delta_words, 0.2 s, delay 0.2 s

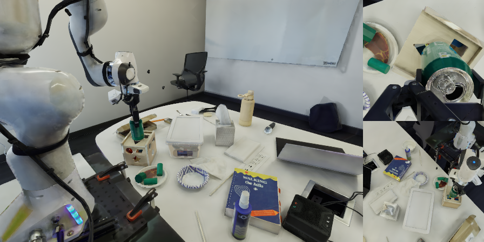R -247 403 816, 0 100 0, -38 0 93, 64. Camera 626, -1 44 90, 100 3 0

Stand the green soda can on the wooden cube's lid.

R right 1 up 2 tipaway 0 close 40
